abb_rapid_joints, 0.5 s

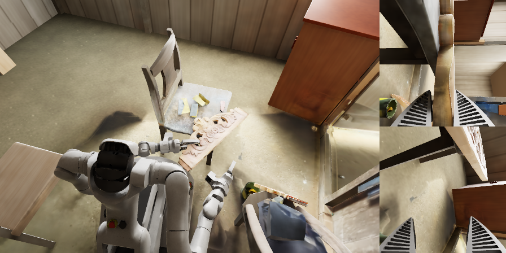R joints -129 -8 28 -142 -47 -10 5, 263 -482 -19, 82 -31 -48, 40 -30 87, 91. L joints 57 0 19 -94 -85 53 2, 396 -261 6, 30 -95 -10, 3 -10 100, 38. Camera -317 -308 1188, 58 8 -81, 13 -99 0
T_ROB_R: MoveAbsJ [-128.9,-8.3,27.5,-142.1,-47.1,-9.8,4.9], vmax, fine, tool0;
T_ROB_R: g_MoveTo 91.2;
T_ROB_L: MoveAbsJ [56.8,-0.4,18.7,-94.4,-84.7,53.4,2.3], vmax, fine, tool0;
T_ROB_L: g_MoveTo 37.7;

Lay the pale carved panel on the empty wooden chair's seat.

T_ROB_R: g_MoveTo 90.6;
T_ROB_L: MoveAbsJ [54.2,3.0,22.0,-106.4,-77.7,54.4,4.8], vmax, fine, tool0;
T_ROB_L: g_MoveTo 0.0;
